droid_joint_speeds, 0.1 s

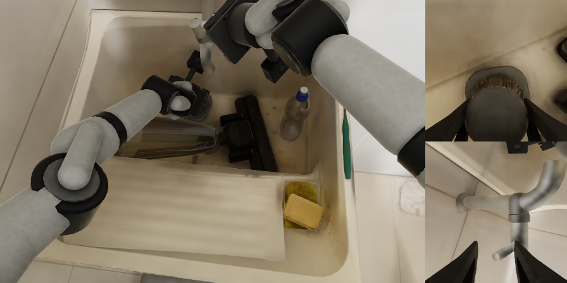R joints 37 153 79 -103 -66 -25 11, 569 -38 401, 62 53 -58, -76 59 -27, 36. L joints -65 -12 -103 -16 104 24 0, 618 48 76, 53 -12 -84, -36 -93 -9, 49. Camera 165 -105 811, 40 11 -91, 13 -99 -6

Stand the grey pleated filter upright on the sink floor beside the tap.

[0.00, 0.00, 0.00, 0.00, 0.00, 0.00, 0.00, 0.59, -0.01, 0.00, 0.00, -0.01, 0.01, 0.01, 0.00, 0.51]
